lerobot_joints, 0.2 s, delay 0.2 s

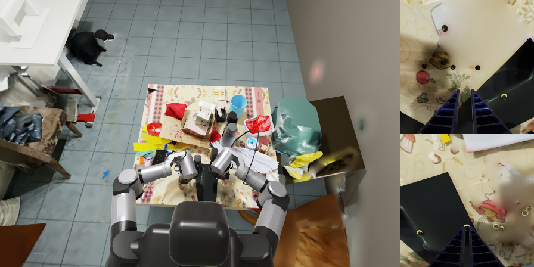R joints -59 -39 54 -89 -64 89 -8, 361 -123 36, 0 0 -100, -43 -90 0, 8. L joints -69 31 -67 -87 67 84 -25, 347 33 37, 0 0 -100, 71 -70 0, 19. Camera 74 -24 1274, 42 1 -91, 3 -100 1
{"right_j1.pos": -59.1, "right_j2.pos": -38.8, "right_j3.pos": 54.2, "right_j4.pos": -89.4, "right_j5.pos": -64.1, "right_j6.pos": 89.0, "right_j7.pos": -7.8, "right_grip.pos": 8, "left_j1.pos": -69.0, "left_j2.pos": 30.8, "left_j3.pos": -66.6, "left_j4.pos": -87.0, "left_j5.pos": 67.3, "left_j6.pos": 84.2, "left_j7.pos": -25.4, "left_grip.pos": 18}

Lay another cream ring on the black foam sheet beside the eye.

{"right_j1.pos": -62.6, "right_j2.pos": -30.7, "right_j3.pos": 54.9, "right_j4.pos": -82.3, "right_j5.pos": -62.2, "right_j6.pos": 89.5, "right_j7.pos": -1.6, "right_grip.pos": 5, "left_j1.pos": -64.2, "left_j2.pos": 39.6, "left_j3.pos": -66.7, "left_j4.pos": -97.4, "left_j5.pos": 66.5, "left_j6.pos": 83.1, "left_j7.pos": -26.3, "left_grip.pos": 18}
